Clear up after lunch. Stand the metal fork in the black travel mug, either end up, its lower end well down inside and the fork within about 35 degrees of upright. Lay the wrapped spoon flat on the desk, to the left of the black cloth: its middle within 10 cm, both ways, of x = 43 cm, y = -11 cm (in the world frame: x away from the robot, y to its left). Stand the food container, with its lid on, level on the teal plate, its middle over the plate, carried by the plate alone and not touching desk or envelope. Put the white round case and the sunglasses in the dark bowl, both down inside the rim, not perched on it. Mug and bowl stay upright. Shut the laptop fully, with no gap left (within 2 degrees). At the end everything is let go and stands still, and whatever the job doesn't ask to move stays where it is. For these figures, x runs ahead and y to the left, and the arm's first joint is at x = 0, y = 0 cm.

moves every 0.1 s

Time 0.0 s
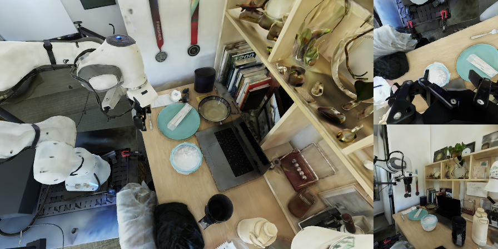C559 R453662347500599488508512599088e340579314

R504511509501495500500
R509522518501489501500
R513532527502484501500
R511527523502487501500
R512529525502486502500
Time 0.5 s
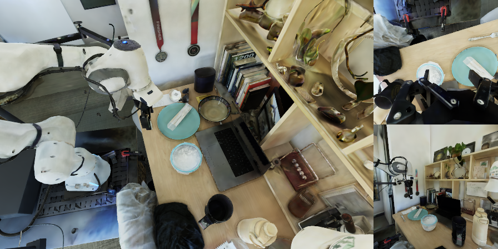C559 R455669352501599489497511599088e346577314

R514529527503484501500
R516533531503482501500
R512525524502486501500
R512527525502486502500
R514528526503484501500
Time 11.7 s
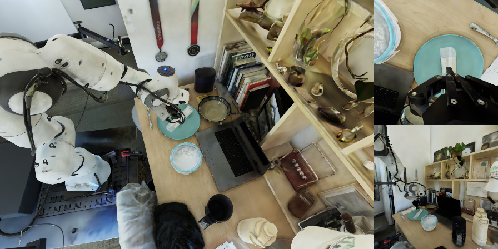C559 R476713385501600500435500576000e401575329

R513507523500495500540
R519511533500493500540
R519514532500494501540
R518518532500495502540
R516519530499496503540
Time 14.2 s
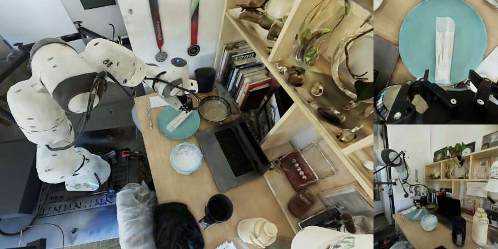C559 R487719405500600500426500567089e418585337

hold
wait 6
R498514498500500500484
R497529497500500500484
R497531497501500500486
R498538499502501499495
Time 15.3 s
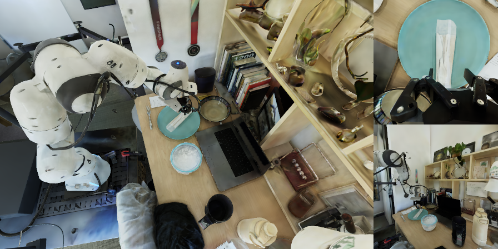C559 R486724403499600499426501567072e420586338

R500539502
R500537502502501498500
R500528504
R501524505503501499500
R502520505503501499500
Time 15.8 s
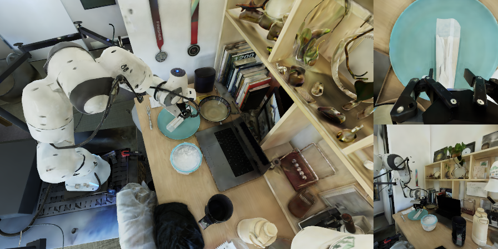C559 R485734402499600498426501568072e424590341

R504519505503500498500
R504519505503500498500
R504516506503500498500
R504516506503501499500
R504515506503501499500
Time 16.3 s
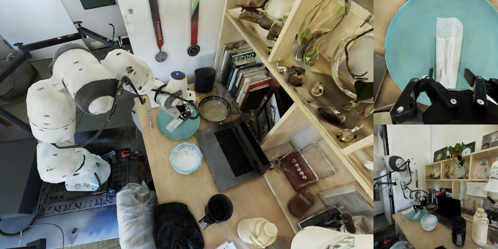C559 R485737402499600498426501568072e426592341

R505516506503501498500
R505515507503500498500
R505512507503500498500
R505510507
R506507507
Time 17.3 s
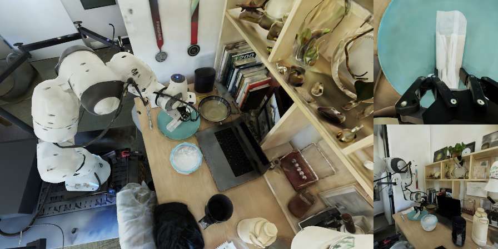C559 R486741404501600501427500568052e428594343

R500501501500500500460
R500502500500500500460
R499502500500500500460
R499502500
R499502500
R499502500
R499501500
R499501500
R499501500
R499501500
R499501500
R499501500
R499501500
R499501500
R499501500
R499501500
R499501500
R499501500
R499501500
R499501500
R491485485
R483469470
R480450455500501500490
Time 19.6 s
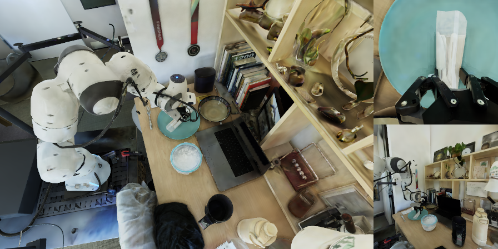C559 R486741403501600500427500568052e428594342

R479432444
R482439454
R481439447499500501490
R479442441
R480449438499504503490
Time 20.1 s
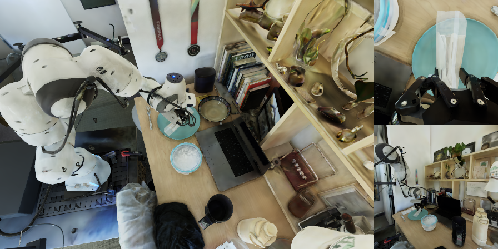C559 R486723387503600502430501571052e414581332

R483454437499509503490
R483466451499508503490
R484472453499511503490
R485476452499515503490
R486480458499514503490
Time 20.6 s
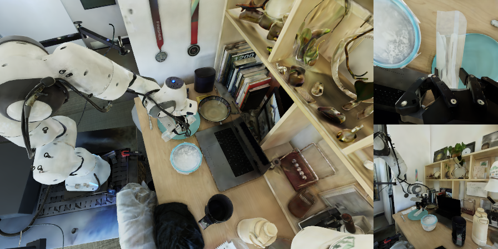C559 R486715372503600501440501580052e404576326

R488481455499517502490
R489481453500519502490
R489482456500518503490
R490483453500519503490
R490483451500520503490
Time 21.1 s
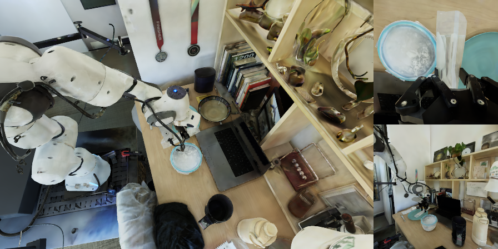C559 R489712357503600500458501591052e400574323

R489484457500518503490
R488485455500520503490
R488485454501521502490
R487486461501518502490
R487487458501518502490
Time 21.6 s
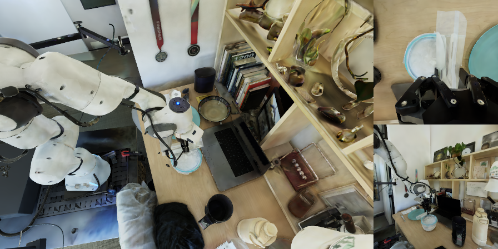C559 R491711341503600499481501598052e398573320

R487487457501519503490
R487488463501516503490
R487489460501514503490
R487490458501512503490
R487491454501512503490
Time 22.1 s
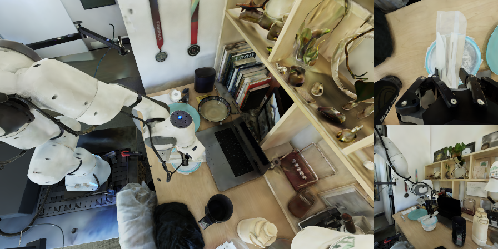C559 R493710324503600499502501600052e398573317

R486491463501509503490
R485493463501509502490
R486495462501509502490
R486497457502510502490
R487497465502508502490
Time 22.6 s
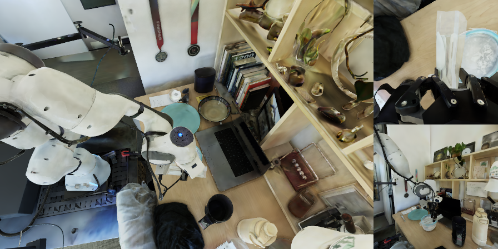C559 R493710309503600498515501599052e398573314

R488502464502510502490
R490507464502511502490
R493511460502513502490
R495509470502511501490
R500518476502514501490
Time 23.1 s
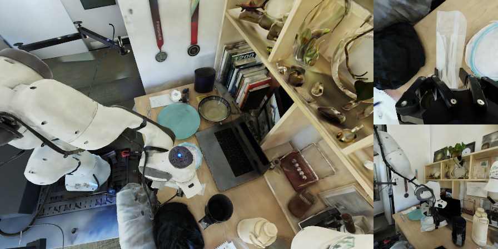C559 R491714295501600498529501596052e401574311

R504526482502517500490
R504526486502516500490
R504531491502516500490
R505531495502515500490
R505529499502514500490
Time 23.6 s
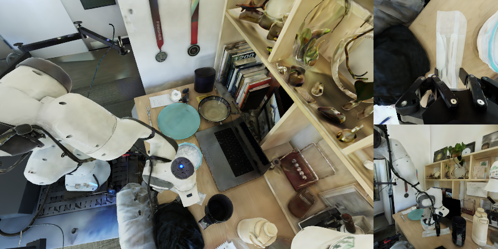C559 R492725290501600498547501588052e410578309

R504523500502511501490
R503518501502508501490
R502514501502505500490
R501510501501503500490
R500507502
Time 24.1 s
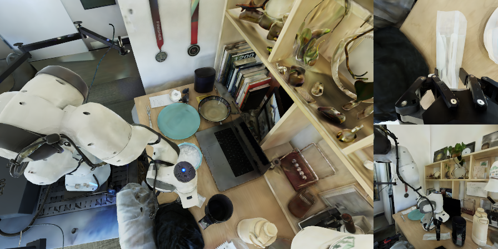C559 R493734290501600498553501585052e418582308

R500506502
R500505502
R500505502
R500505502
R500502501
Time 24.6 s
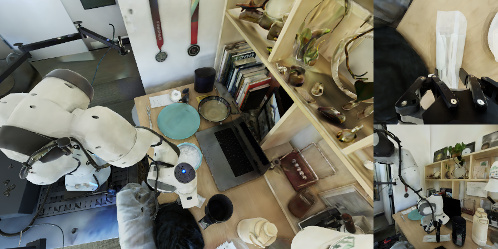C559 R493737290501600498553501585052e421584307

hold
R500497502502501500515
R500495502502501500515
R500495502502501500515
R499495502502501500510
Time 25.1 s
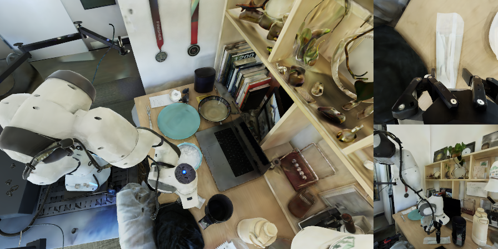C559 R494738290501600498554501584066e422584307

R498495502
R497496502
R497496502
R497496501
R497496500
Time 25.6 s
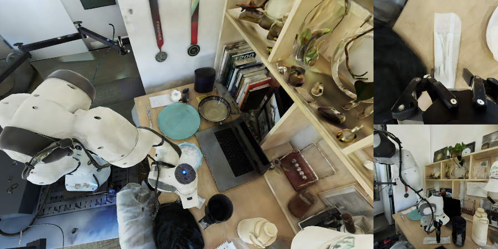C559 R494738290501600499555500584067e421584307

R496497499
R496498500
R496499500
R497500501
R497500501
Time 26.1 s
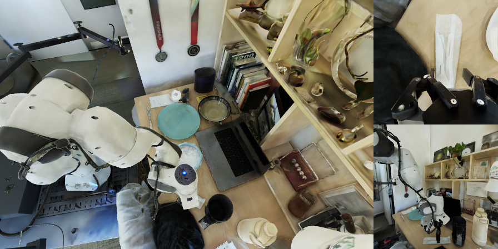C559 R494737290501600500554500584067e420584307

R498500501
hold
hold
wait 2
R500480500
R500460500
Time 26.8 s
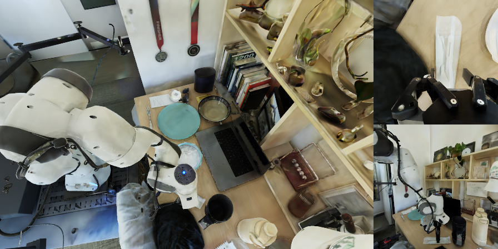C559 R493735290500600500554500584067e418582307

R500442501
R499430502
R492434514499500499474
R486442527499500499474
R480463539499500500476
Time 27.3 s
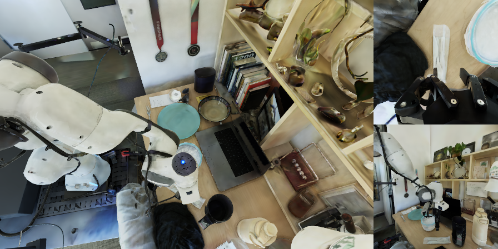C559 R493715293501600501553499585055e403575311

R478480544499501500485
R480492541498502500494
R485499529
R489502522498502500500
R493503517498502499500
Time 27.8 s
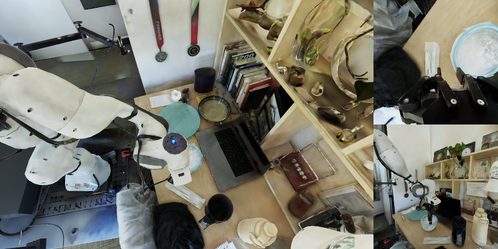C559 R486710307500600501552499585040e392572315

R495504516498503499500
R497503515498503499500
R499503514498502498500
R501502512498502498500
R502502511498502497500
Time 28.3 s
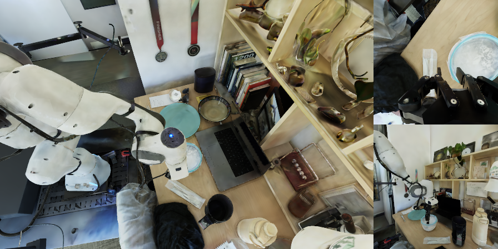C559 R482711312498600501552500585040e391572316

R503502510498503497500
R503502510498503497500
R504502508498502497500
R505501506498502497500
R507501504499502496500
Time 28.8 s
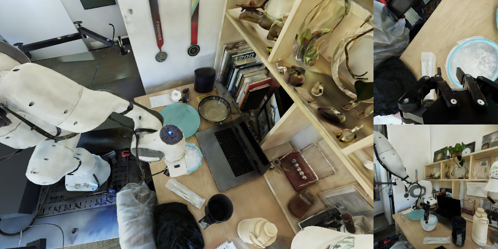C559 R481711315498600501552501585040e390572316

R507500502499502496500
R508500502499502496500
R508500502499502497500
R506500502499502497500
R504501500
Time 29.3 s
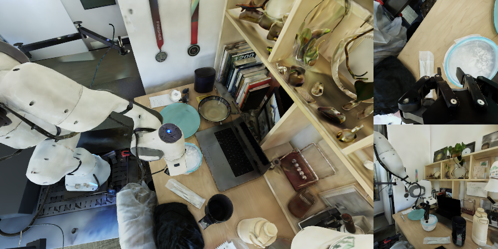C559 R482711316500600500553500585040e390571316

R502501498
R501501497
R500501498
hold
hold
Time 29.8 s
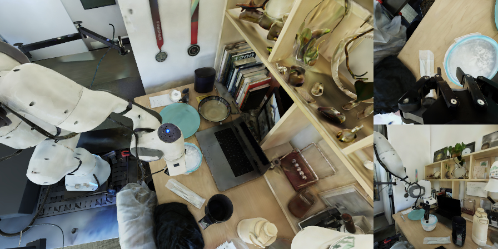C559 R482711315501600500554500584040e390571316

hold
R501510501
R501517501
R502522502
R502520502
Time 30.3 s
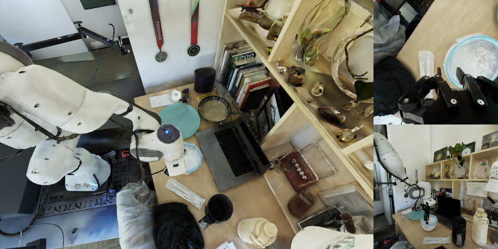C559 R482713315502600499554499584040e391572316

R503519502
R503517502
R503515501
R503514501
R503514501
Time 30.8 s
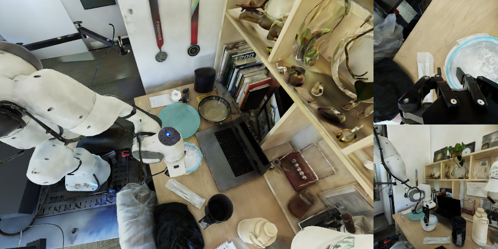C559 R482719316502600499554500584040e396573316

R503514501
R503515501
R503512500
R502509500
R503506500
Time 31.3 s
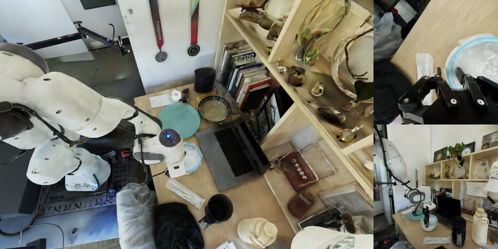C559 R482722316502600500554500584040e399574316

R503504500
R503504500500500501460
R503504500500500501460
R503503500500500501462
R504502500500500501472
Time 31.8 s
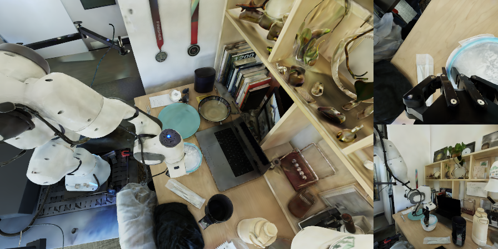C559 R482722316501600499554500584017e400574315

R504501500500500500481
R502501500500500501487
R500502500500500501488
R499501500500500501488
R499501500500500501488
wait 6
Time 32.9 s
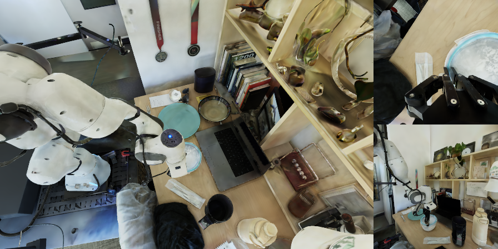C559 R483722316501600499554500584012e401574315

hold
hold
hold
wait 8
R499487500
R499473500
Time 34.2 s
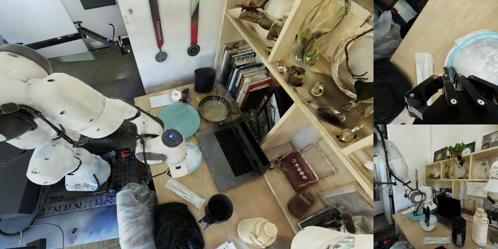C559 R483722316501600499554500584012e401574315

R498457502
R500441503
R501442517500500496490
R499450532501501495490
R496461544501501495490
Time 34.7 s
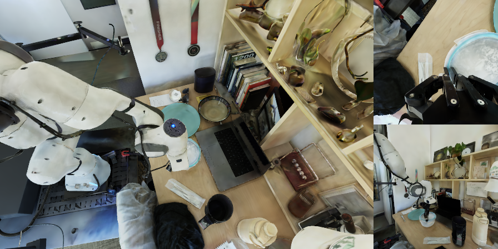C559 R482711320497600498553504585012e392572317

R496472538502501495490
R495478540502501496490
R494481542503501496490
R493482547503502496490
R495482539503502496490
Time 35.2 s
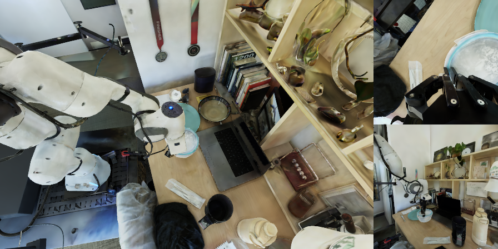C559 R480710333497600497553504585012e390571319

R495482540503502496490
R495482542503502496490
R495482548503501496490
R497482539503501496490
R498482541503501496490
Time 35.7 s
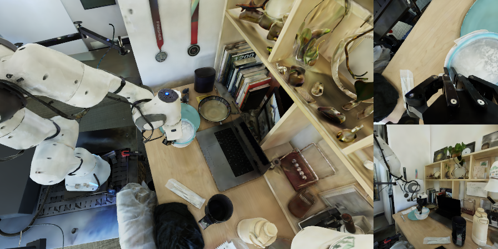C559 R477710348497600497552504585012e389571322

R499482543503502496490
R499483549503502496490
R500484540503502497490
R500487542503501497490
R501489544503501498490
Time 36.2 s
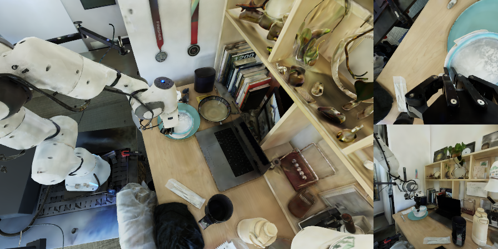C559 R474708361499600496553504585012e388572324

R501491547503501498490
R502491541503501498490
R504495535503501498490
R505498529502501498490
R506499525502501497490
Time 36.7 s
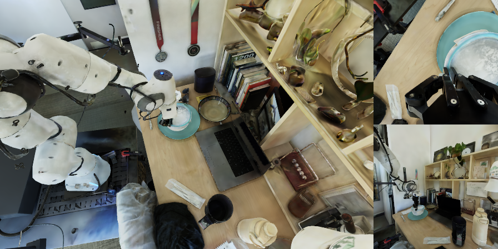C559 R471710374498600497553504584012e393573326

R507499523502501497490
R508498521502500496490
R510496519503500496490
R510495518503500495490
R511495517503500495490
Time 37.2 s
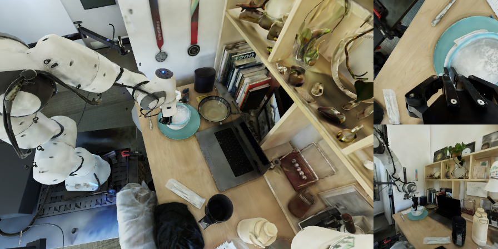C559 R470713378496600497554505584012e397574328

R511494517503500494490
R510494517503500494490
R510493515503500494490
R511491513503500495490
R511490511503500495490
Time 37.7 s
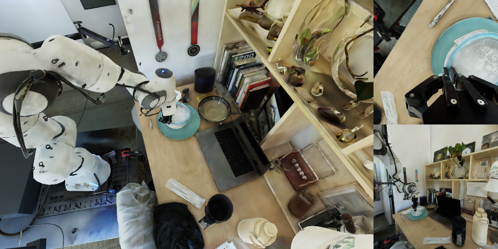C559 R470715380496600496554505584012e399574328

R512489510503500495490
R511488509503500495490
R511488509503500494490
R509489507503500495490
R505492503502500496490
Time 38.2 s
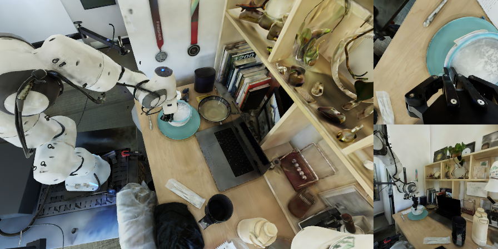C559 R472714383499600499554501584012e399574328

R502493499
R500495497
R498497496
R497499497
R496501497
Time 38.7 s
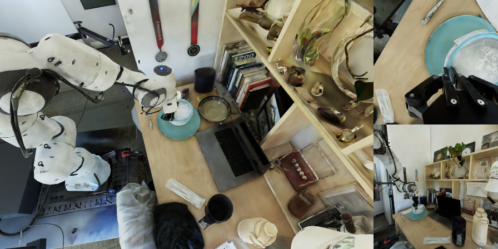C559 R473712383501600499554500584012e398574328

R496501498
R497501499
hold
hold
hold
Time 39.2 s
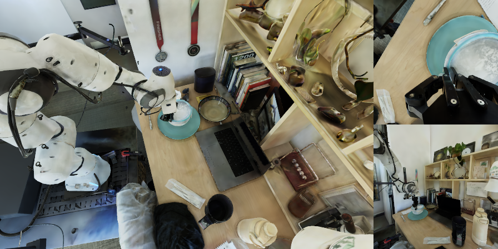C559 R473712382501600499554500584012e397574328

hold
R500507502
R500513502
R500517502
R501520503
R502520503
R503517503
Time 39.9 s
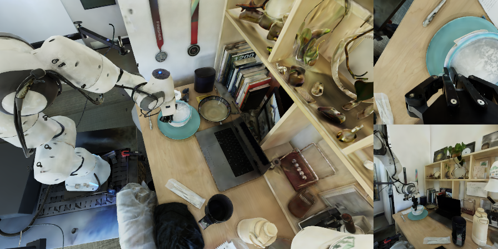C559 R472716383501600501554499584012e399574328

R504516502
R504515502
R504516501
R504517501
R504515501
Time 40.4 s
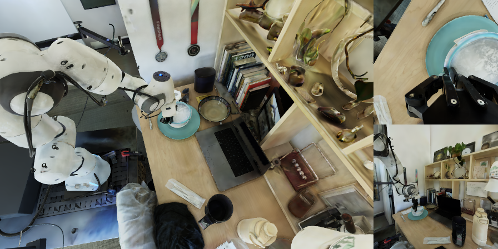C559 R472719383501600501554499584012e401575329

R504512502
R504509502499499501525
R504508502498499500525
R504507502498499500524
R504507502498499500516
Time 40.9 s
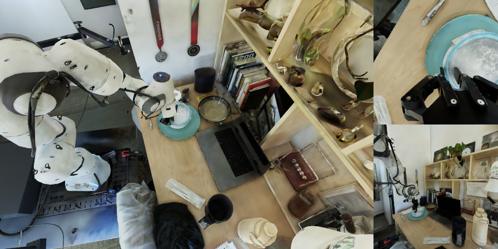C559 R472720383502600500554499584032e403576329

R503507502499500501508
R503507502
R502506501
R502503500
R501501500
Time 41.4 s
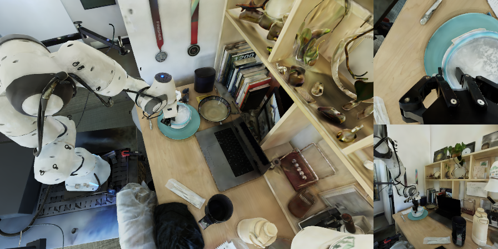C559 R473722383501600500554500584036e405577330

hold
R499498499
R498498498
R498498498
R498498498
R498498498
R498498498
R498498498
R498498498
R498498498
R498498498
R498498498
R498498498
R498499499
R498500499
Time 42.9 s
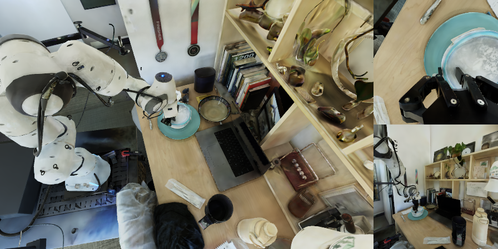C559 R473721383501600499554500584036e405577330

hold
hold
hold
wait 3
R501488500500497500500
R501476500500495501500
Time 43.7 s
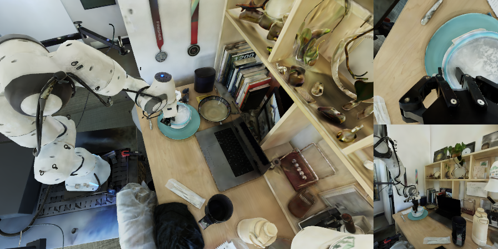C559 R472721383501600499554501584036e404576330

R497470503499487502500
R495468507499480503500
R490477513499477503506
R487486518500478503506
R487494519500476504505
